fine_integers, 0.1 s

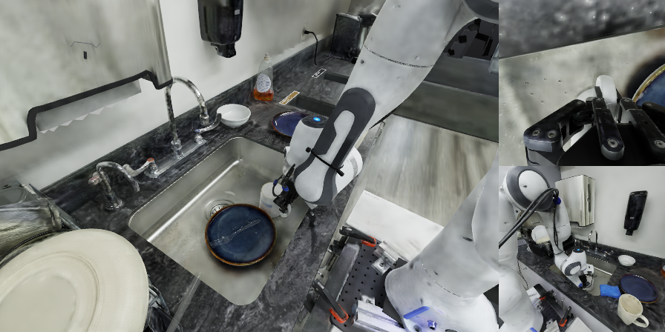R 398 -52 -86, 9 -1 -100, 14 99 0, 15. Camera 206 450 533, 43 -63 -65, -80 -60 5
39779,-5211,-8636,2122,30430,-115,1480

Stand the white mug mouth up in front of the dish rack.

39862,-4995,-7216,2154,30438,-115,1
